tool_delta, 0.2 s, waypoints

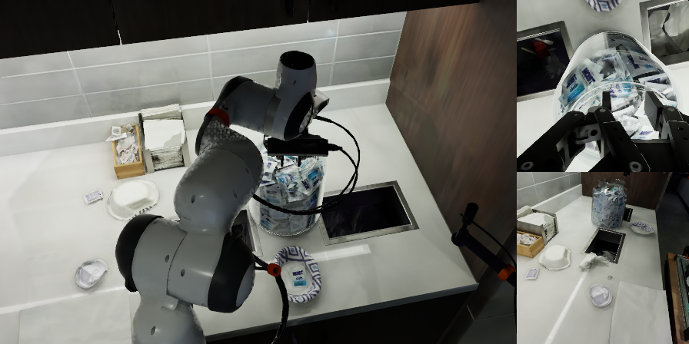R 79 1016 881, 1 100 8, -100 1 3, 38. Camera 1322, 0 77 64, 100 0 0

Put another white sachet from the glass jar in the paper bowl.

R451512514498504499499
